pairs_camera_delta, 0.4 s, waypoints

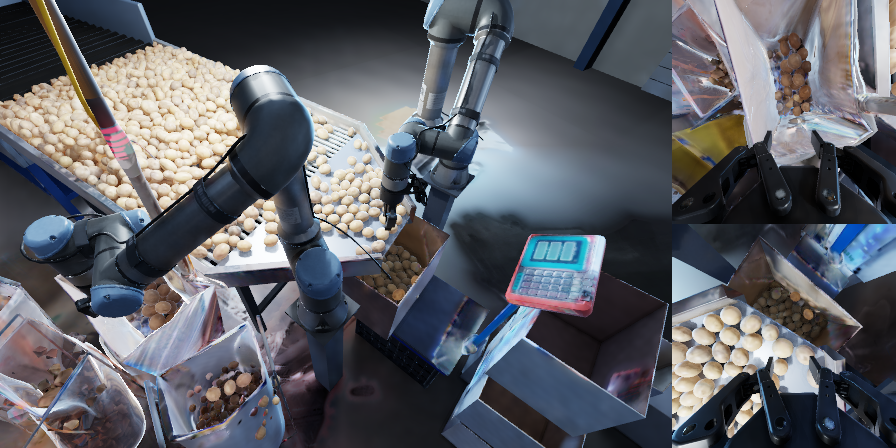R 171 -9 1073, 1 65 76, -1 76 -65, 56. L -539 211 830, -4 63 78, 75 -50 43, 62. Camera 1110, -1 -65 -76

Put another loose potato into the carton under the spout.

R: position x=-56 y=+8 z=+45 rotation rx=+0.1 ry=+7.6 rz=+8.9 grip=+1 | L: position x=+0 y=+0 z=+0 rotation rx=+0.0 ry=+0.1 rz=-0.1 grip=-1
